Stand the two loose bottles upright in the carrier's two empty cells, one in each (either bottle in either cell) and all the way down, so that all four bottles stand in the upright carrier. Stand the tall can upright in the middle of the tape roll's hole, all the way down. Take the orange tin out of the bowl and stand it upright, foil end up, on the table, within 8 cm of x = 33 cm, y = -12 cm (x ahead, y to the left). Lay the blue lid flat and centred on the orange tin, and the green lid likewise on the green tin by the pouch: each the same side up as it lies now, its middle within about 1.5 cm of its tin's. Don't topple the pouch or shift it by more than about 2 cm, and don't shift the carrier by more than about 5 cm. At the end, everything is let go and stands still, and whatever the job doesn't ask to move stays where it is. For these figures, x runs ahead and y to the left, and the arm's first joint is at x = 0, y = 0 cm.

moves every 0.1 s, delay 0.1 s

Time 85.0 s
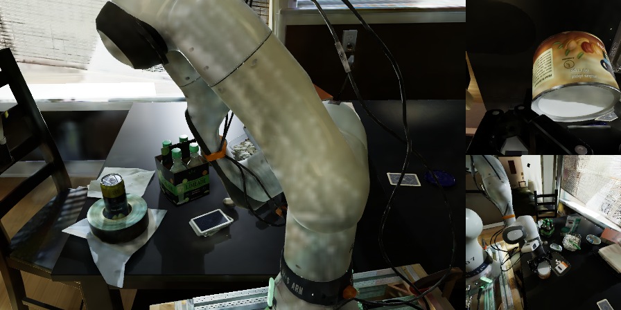C533 R562678459557582511480500598085e477539409

R503524504
R505523505
R506520505
R505519505
R504515504
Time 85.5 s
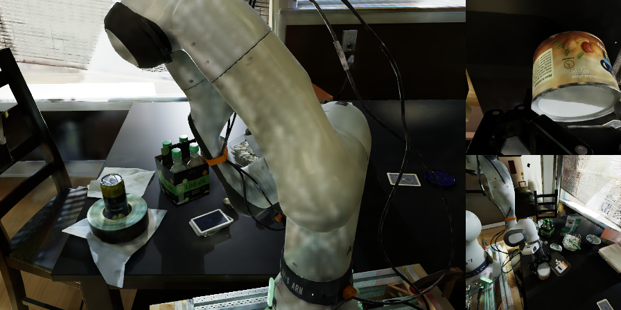C533 R562683459555583511480500598085e478541414

R504512504
R504510503
R503509503
R503509502
R503509502
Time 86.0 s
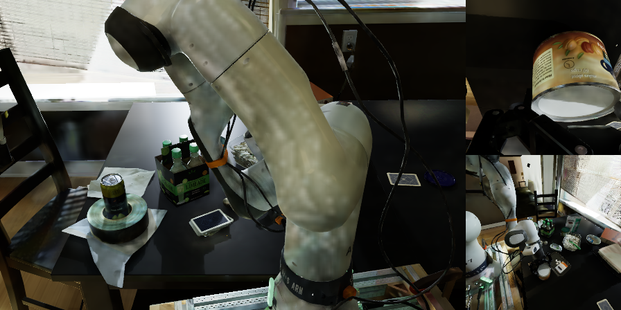C533 R562684459556582511480500598085e478543416

R504508502
R504506502
R503503502
hold
hold
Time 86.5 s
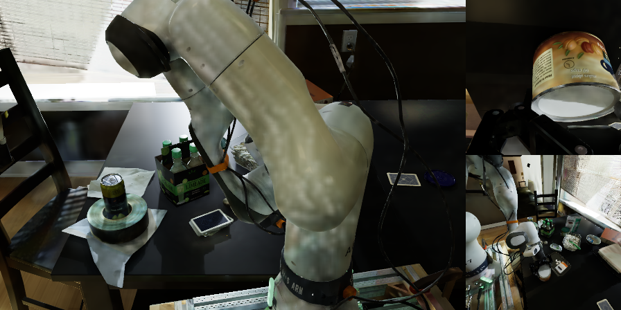C533 R563687460557581511481500598085e477546418

R498499499
R497499499
R498499499
R498499499
R498498499
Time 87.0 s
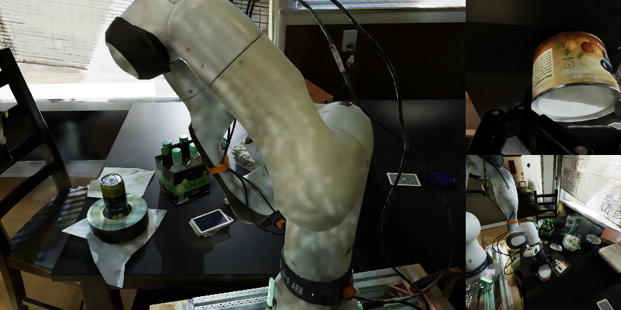C533 R563687460557581511480500598085e476547418

R498498499
R498498499
R498498499
R498498499
R499498498
R499498498
R500498498
R501499498
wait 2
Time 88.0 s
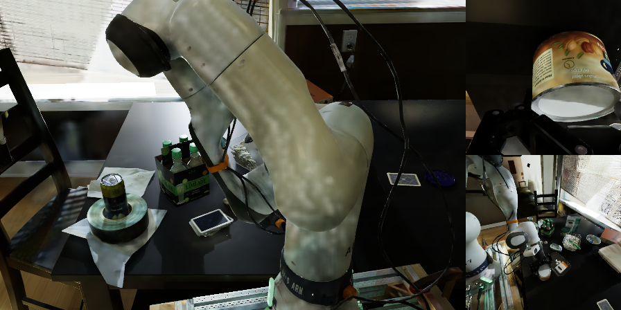C533 R563687459557582511481500598085e477546418

hold
hold
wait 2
R500500501500499500514
hold
hold
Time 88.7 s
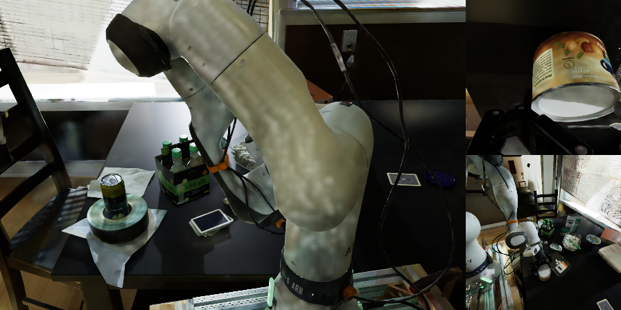C533 R563687459557582511481500598087e477546418

hold
hold
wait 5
R496496499
R493490498
R487482497
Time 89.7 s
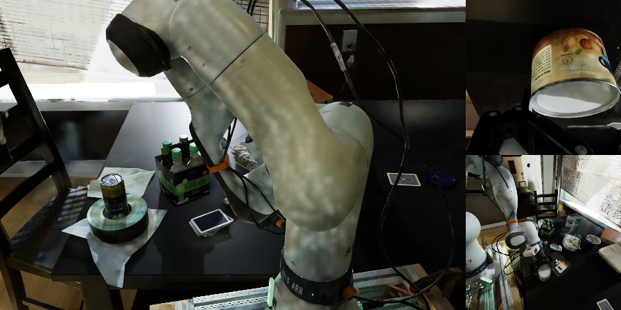C533 R563686460557581512479500598089e476545416

R482476495
R479474494
R479474493
R493477499499502502500
R508480506499503502500
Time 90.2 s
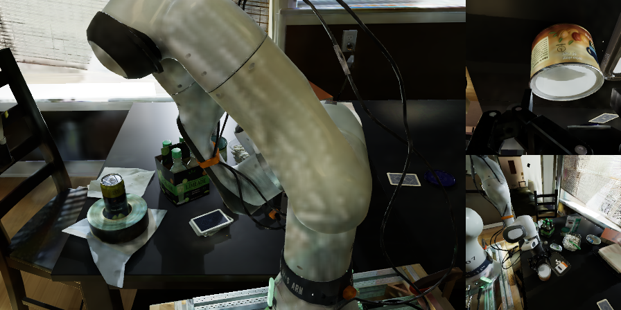C533 R558678460558581513478500598089e475540406

R533485519498502506500
R552489530497501511500
R567495540496500516500
R576497549496501519500
R579498556498500520500
